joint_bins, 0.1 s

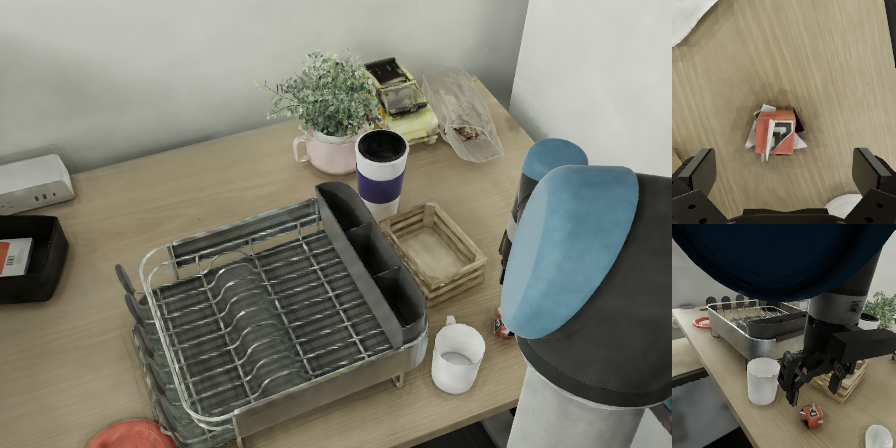R joints -216 -77 123 -136 -90 72, 460 -164 76, 0 0 -100, -95 30 0, 85. Camera -48 353 972, 63 -28 -73, -40 -92 0

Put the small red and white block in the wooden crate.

128 129 128 128 128 128 253
